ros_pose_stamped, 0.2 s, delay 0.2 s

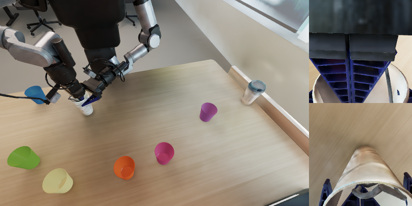R 314 -137 96, 2 1 -100, -80 -59 -2, 4. L 317 -155 108, 65 -76 -3, -76 -65 0, 79. Camera 852 62 645, -61 20 -77, 28 96 2
right_pose: {position: {x: 0.3138, y: -0.1367, z: 0.0962}, orientation: {x: -0.893, y: 0.450, z: -0.006, w: 0.011}}
right_gripper: {position: 0.0035}
left_pose: {position: {x: 0.3173, y: -0.1547, z: 0.1081}, orientation: {x: 0.654, y: -0.299, z: 0.632, w: 0.288}}
left_gripper: {position: 0.0791}

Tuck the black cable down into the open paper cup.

right_pose: {position: {x: 0.3075, y: -0.1402, z: 0.0912}, orientation: {x: -0.893, y: 0.449, z: -0.002, w: 0.000}}
right_gripper: {position: 0.0180}
left_pose: {position: {x: 0.3178, y: -0.1545, z: 0.1083}, orientation: {x: 0.654, y: -0.298, z: 0.633, w: 0.288}}
left_gripper: {position: 0.0770}
